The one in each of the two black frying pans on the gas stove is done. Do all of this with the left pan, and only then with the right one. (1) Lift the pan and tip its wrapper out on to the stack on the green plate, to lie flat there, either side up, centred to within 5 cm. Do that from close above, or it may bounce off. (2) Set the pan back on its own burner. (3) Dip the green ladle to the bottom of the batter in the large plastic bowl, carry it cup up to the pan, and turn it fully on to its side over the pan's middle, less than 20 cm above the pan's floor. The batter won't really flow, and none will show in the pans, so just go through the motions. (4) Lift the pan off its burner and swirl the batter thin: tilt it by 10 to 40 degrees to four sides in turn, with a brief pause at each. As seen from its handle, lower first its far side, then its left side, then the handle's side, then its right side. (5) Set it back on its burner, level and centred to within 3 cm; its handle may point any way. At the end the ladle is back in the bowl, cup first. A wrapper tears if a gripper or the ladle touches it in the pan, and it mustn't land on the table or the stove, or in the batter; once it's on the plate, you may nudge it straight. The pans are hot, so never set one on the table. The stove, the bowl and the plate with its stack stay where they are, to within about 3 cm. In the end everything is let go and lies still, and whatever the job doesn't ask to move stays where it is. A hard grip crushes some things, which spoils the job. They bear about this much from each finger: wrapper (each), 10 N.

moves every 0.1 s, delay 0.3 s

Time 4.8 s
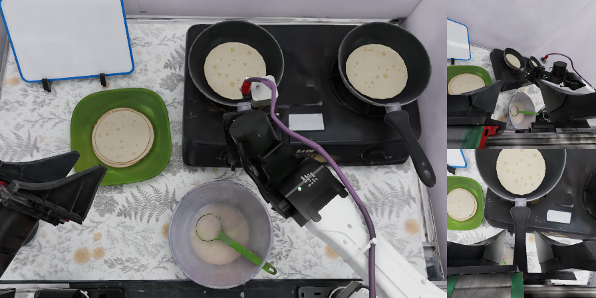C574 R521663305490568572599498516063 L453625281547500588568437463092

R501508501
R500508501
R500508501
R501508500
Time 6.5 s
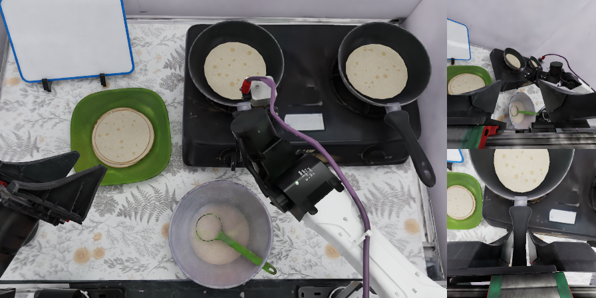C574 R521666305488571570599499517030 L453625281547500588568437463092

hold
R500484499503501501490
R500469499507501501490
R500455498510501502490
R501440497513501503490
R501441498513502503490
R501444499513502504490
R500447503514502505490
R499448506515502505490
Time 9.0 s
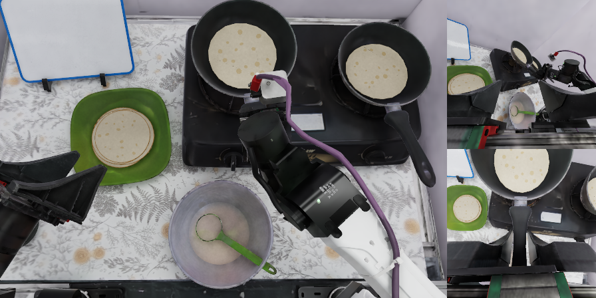C574 R523652303490564577599498515030 L453625281547500588568437463092

R489499512505494497490
R483496519508490491490
R475494526511484487490
R468492529513480486490
R465485530514478486490
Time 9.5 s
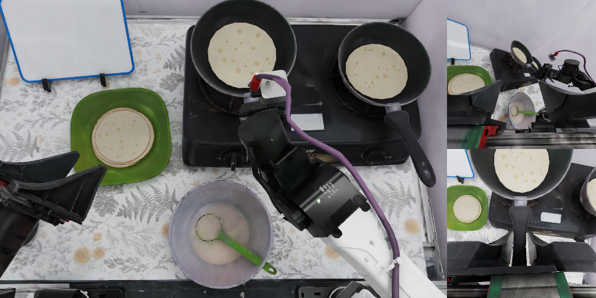C574 R523652304490563577599496517030 L453625281547500588568437463092

R463476530516477488490
R462471530517477489490
R460471530518476491490
R459476528517475491490
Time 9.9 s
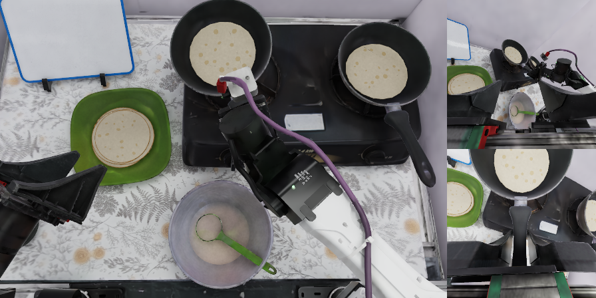C574 R518656309488563577592478533030 L453625281547500588568437463092

R459481526516475490490
R459486524516474490490
R458487522516474490490
R457487521516473491490
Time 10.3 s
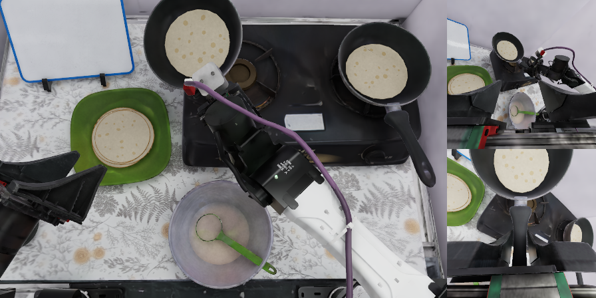C574 R511655316481558580579460547030 L453625281547500588568437463092

R457491519515473490490
R461496517517477490490
R461495514520480493490
R464499507524485494490
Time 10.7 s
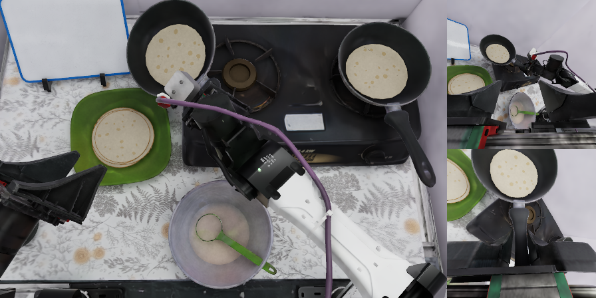C574 R504658320474556579558444559030 L453625281547500588568437463092

R468508501526489495490
R475511497527494495490
R482508497526498496490
R486496501526500498490
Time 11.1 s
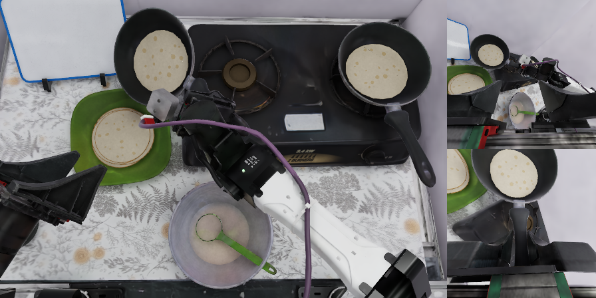C574 R498662322468550580538429559030 L453625281547500588568437463092

R489483504526502501490
R490473504525502503490
R490469502525502504490
R490470499523502504490
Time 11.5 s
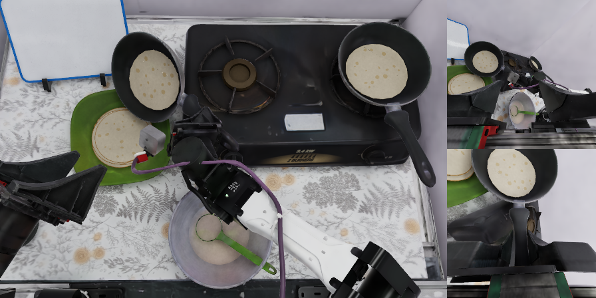C574 R494674318470543585522416550030 L453625281547500588568437463092

R490475496522501503490
R490481494520500501490
R491485492519500500490
R491484492518499499490
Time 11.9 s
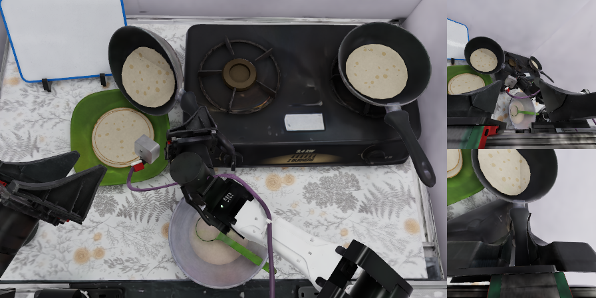C574 R493670318472530591517408535030 L453625281547500588568437463092

R491481491517499500490
R491475491516498501490
R491469491516498502490
R491468491515497502490
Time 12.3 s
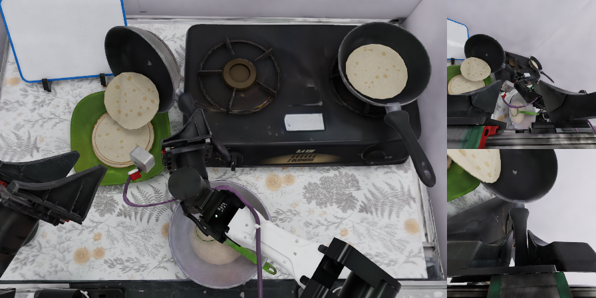C574 R491668315475517595509402520030 L453625281547500588568437463092

R491469491514497501490
R492478493511496501490
R492486494507495502490
R492492496505494503490
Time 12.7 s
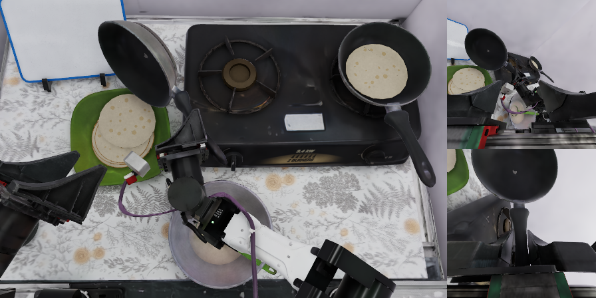C574 R490662314477506597504400507030 L453625281547500588568437463092

R491496496503493503490
R489498496502493503490
R489499496502492504490
R489499497502492504490
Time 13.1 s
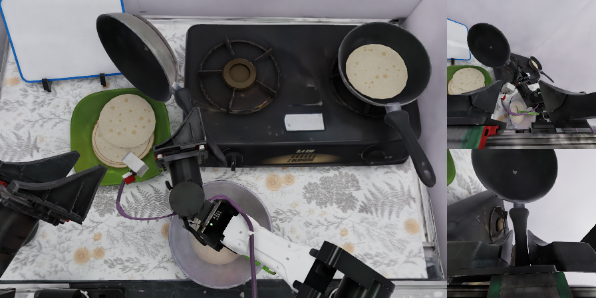C574 R491657313479500598502400501030 L453625281547500588568437463092

R489498497502493504490
R490495498502494505490
R492491499503496506490
R496491500503498506490
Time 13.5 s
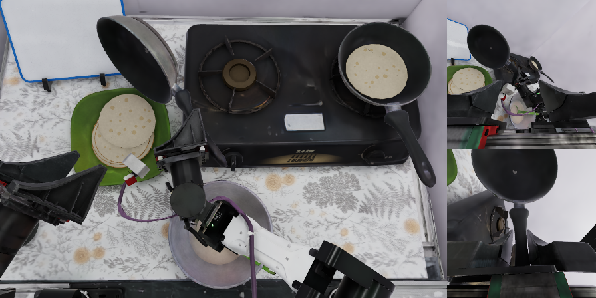C574 R490659312477501597501400501030 L453625281547500588568437463092

R499491501503500506490
R502491502503501506490
R503491502503502506490
R503490502503502506490
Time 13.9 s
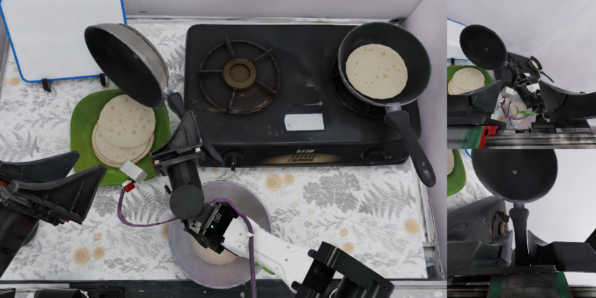C574 R487659312471501596500400502030 L453625281547500588568437463092

R504489502503502506490
R504488501503502506490
R503488501503502506490
R502488500503501506490
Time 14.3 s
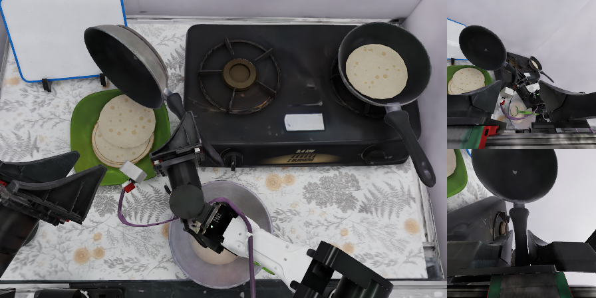C574 R487660312471502596500400502030 L453625281547500588568437463092

R502488500503501506490
R500488500503500506490
R500488500503500506490
R499488500503500506490
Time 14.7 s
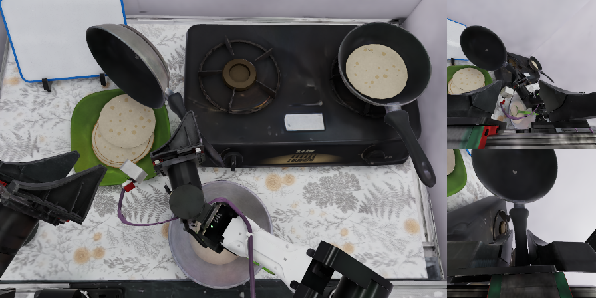C574 R488660312472502596500400502030 L453625281547500588568437463092

R499488500503500505490
R510478501499502511490
R521467502494504517490
R521466501494504517490
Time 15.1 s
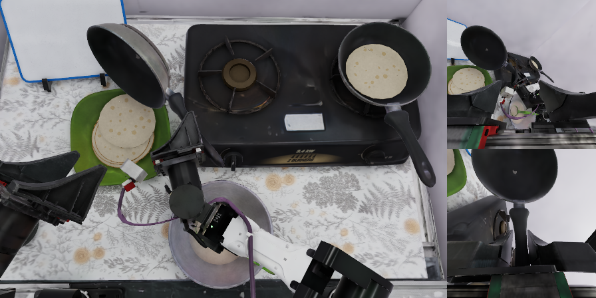C574 R488660312473502596501400502030 L453625281547500588568437463092

R529453502493505520490
R533443503493506524490
R527448502494505522490
R528448502492505523490
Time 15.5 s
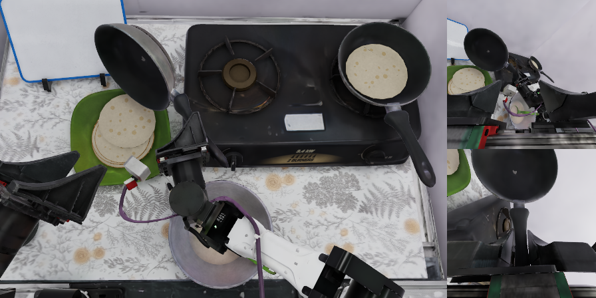C574 R491660312475508596506401510030 L453625281547500588568437463092

R529452501490505524490
R531462500487505524490
R534469499486505525490
R531479498487505523490 L500510511497501504500
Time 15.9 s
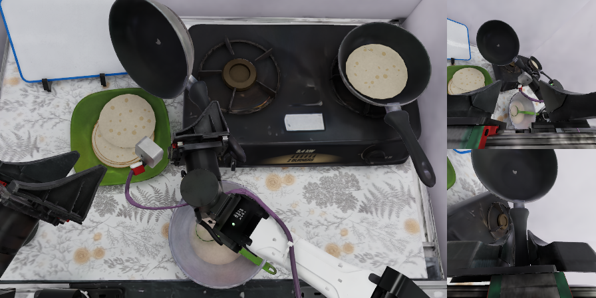C574 R500649313479512597525405517030 L453625281547500588568437463092

R526488497488505521490 L499521522493501508500
R521492497489504519490 L499530533490502512500
R513491497493502515490 L500523526493502510500
R512489497494502515490 L499518525495503511500
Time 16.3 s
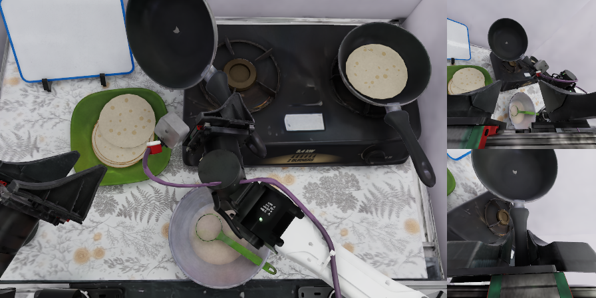C574 R508642314482520596543414526030 L453625281547500588568437463092

R514484497495503517490 L499514523497503512500
R517480499496504519490 L499514528496504514500
R516474500499504517490 L499508522498504512500
R517473501500505518490 L499517524495504512500
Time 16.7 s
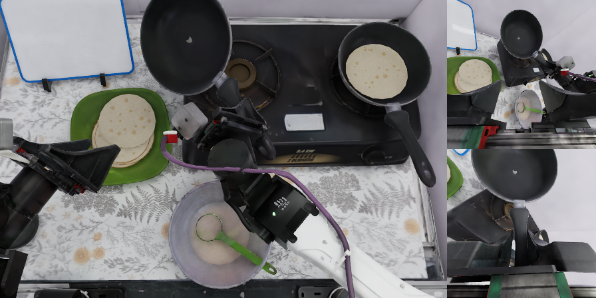C574 R513648313483533593553424537030 L453638292547518586574438473092

R516473501499505518490 L498521524494504513500
R516476501498504520490 L498518529495504514500
R513476501500503516490 L498511524497503511500
R513477501499503516490 L497516524496502512500
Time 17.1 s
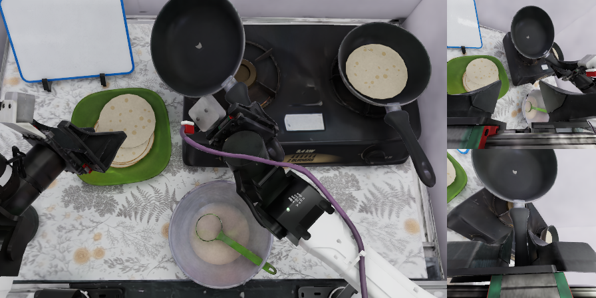C574 R518650313482540590563434541030 L453646300547531583579444475092

R513479500498503516490 L498518525495503513500
R514481500497503518490 L498520532494503515500
R511479501499503515490 L499516525496503512500
R512479501499503515490 L498520522494503513500
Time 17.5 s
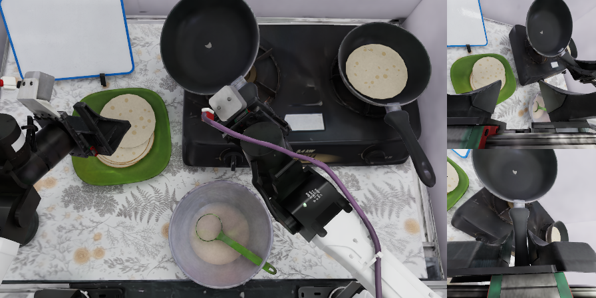C574 R523651313481544588572445543030 L452653308545542579584450478092

R512479501499502516490 L497520522494503514500
R512479501498502518490 L498520529493504515500
R514482502497502518490 L498528530491504516500
R513485502497502518490 L497534527489504517500
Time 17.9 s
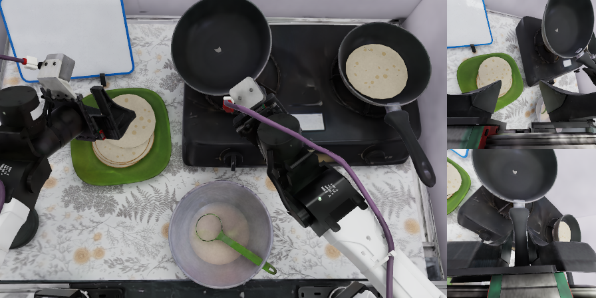C574 R527654313480550584579457544030 L452660316542553574588458480092

R510487501498501516490 L496530522490504516500
R506492500498500514490 L496531522489504517500
R503497500498499512490 L495532521489504517500
R500499499499498510490 L496528519490504516500
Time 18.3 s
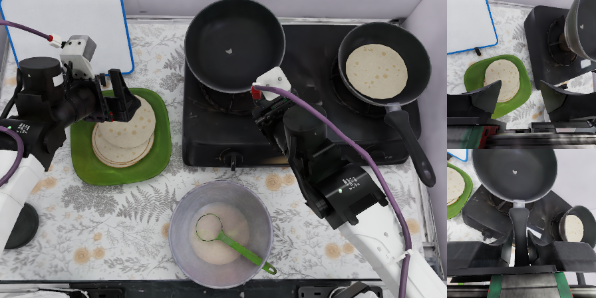C574 R533655314477554581586472543030 L451670326536565566593468481092

R499511498498498506490 L495532517488504516500
R498520497498497503490 L494531515488504516500
R498524497497497501490 L495527516489504516500
R497516500500497501490 L496520508491503512500
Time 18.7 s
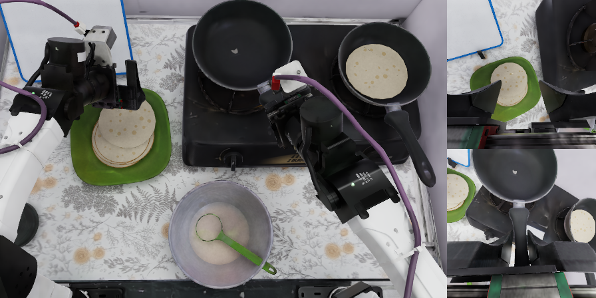C574 R536656314474556578589483542030 L451680334528577558596479481092

R497505502502498502490 L496517503492503511500
R497501504502498502490 L496513502493503509500
R497502503502498502490 L496510506494502508500
R498503502 L498511506494502508500
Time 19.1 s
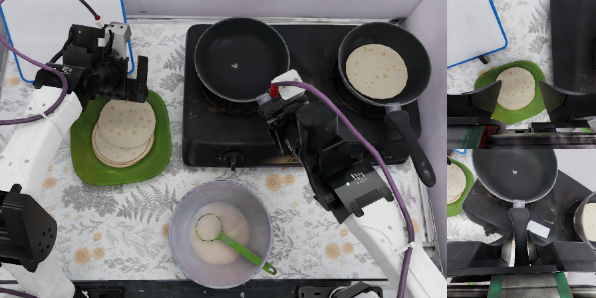C574 R536663312474561575589485543030 L450689340520585549597489480092

R498504502501498501490 L498511502494502507500
R498505501 L499510500494503506500
R499505500 L499508500495503506500
R499506500 L499507501496502506500
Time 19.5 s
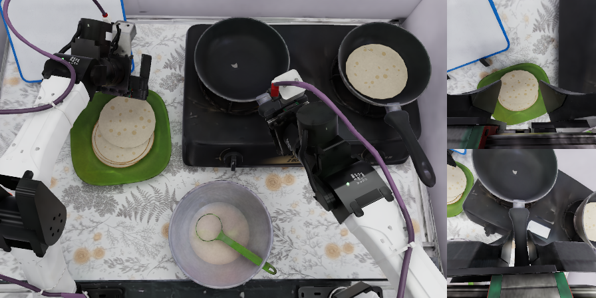C574 R536663312474561575589486543030 L449692343515588546598494479092

R499506499500498500490 L499507501496502506500
R499506499 L499506499496502504500
R499506499 L500503498497502503500
R499506499 L499501497497502502500
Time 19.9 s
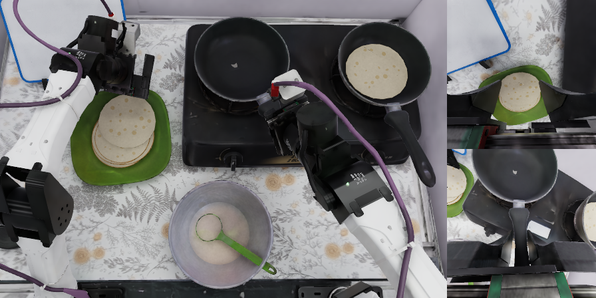C574 R536663312474561575589486543030 L449695344512590542598497478092

R499506499 L499499497498502502500
R499506499 L500499498
R500505499 L500500498
R500504498
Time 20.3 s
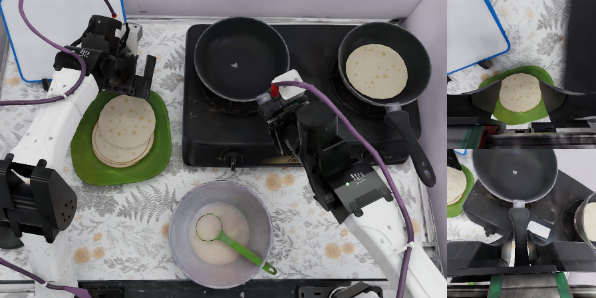C574 R536663312474561575589486542030 L449696344511591541598498478092

R501503498
R500503498
R500503498
R500503498
